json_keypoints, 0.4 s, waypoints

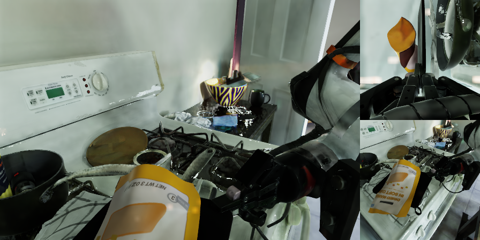R 441 263 137, 50 87 0, -2 1 -100, 4. Camera 350 533 373, 47 -80 -36, -86 -51 0
{"arm": {"points": [381.9, 159.3, 137.2, 441.7, 263.4, 149.1, 441.3, 263.6, 124.9]}}

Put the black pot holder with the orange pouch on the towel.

{"arm": {"points": [412.3, 148.6, 115.6, 473.4, 252.4, 119.4, 472.8, 251.5, 99.4]}}
